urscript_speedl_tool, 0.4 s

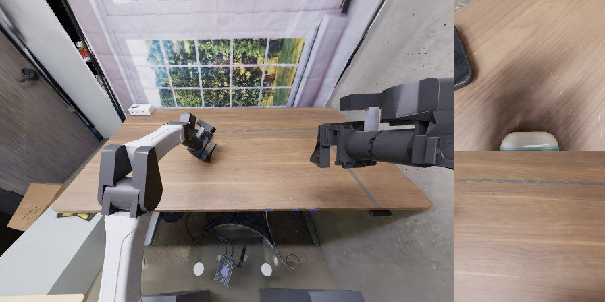R 274 307 256, -4 67 74, 100 0 6, 74. L -123 531 461, 39 83 41, 74 -1 -67, 73. Camera 547, -1 72 69, 100 1 0

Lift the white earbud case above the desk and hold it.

speedl(in_tool([0.000, 0.000, 0.000, 0.00, 0.00, 0.00]), a=5) # right
rq_move(0) # right
speedl(in_tool([0.003, -0.001, -0.003, 0.00, 0.01, 0.00]), a=5) # left
rq_move(4) # left
